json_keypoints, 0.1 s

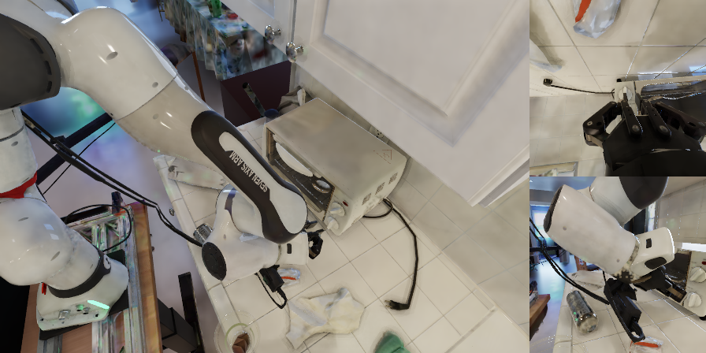R 581 -112 89, 79 20 -58, -20 98 7, 24. Camera 327 -380 755, 23 57 -79, 93 -37 0
{"arm": {"points": [486.8, -136.6, 158.2, 585.8, -133.9, 87.0, 577.0, -90.9, 90.0]}}

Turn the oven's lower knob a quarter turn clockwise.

{"arm": {"points": [502.3, -138.9, 142.0, 601.1, -137.8, 70.4, 593.2, -94.6, 73.7]}}
